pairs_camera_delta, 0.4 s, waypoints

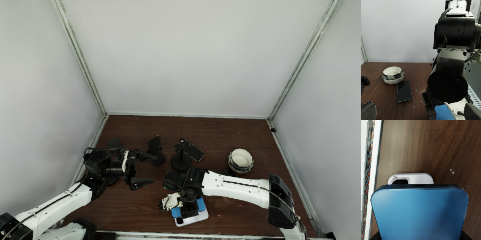R 17 361 740, -11 69 72, -24 -72 65, 71. L -105 182 655, 100 1 0, 0 72 -70, 88. Camera 876, 2 -69 -72

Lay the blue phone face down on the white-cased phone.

R: position x=+16 y=+15 z=+1 rotation rx=-0.8 ry=+4.5 rz=-4.0 grip=-14 | L: position x=-4 y=+4 z=+4 rotation rx=-0.8 ry=-0.5 rz=+1.0 grip=+1
